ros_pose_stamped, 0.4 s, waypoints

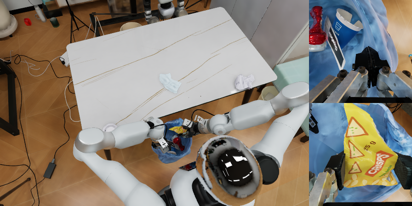R 368 -93 708, 38 45 -81, 74 -67 -2, 58. L 331 41 629, -7 -12 -99, -26 96 -10, 4. Camera -30 214 1936, 45 -16 -88, -34 -94 0
right_pose: {position: {x: 0.3685, y: -0.0927, z: 0.7076}, orientation: {x: -0.870, y: -0.385, z: -0.276, w: 0.135}}
right_gripper: {position: 0.0578}
left_pose: {position: {x: 0.3308, y: 0.0412, z: 0.6292}, orientation: {x: 0.128, y: -0.989, z: 0.055, w: 0.042}}
left_gripper: {position: 0.0039}

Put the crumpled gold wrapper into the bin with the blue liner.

right_pose: {position: {x: 0.3684, y: -0.0933, z: 0.7071}, orientation: {x: -0.870, y: -0.385, z: -0.279, w: 0.131}}
right_gripper: {position: 0.0846}
left_pose: {position: {x: 0.3310, y: 0.0412, z: 0.6292}, orientation: {x: 0.129, y: -0.989, z: 0.056, w: 0.042}}
left_gripper: {position: 0.0000}
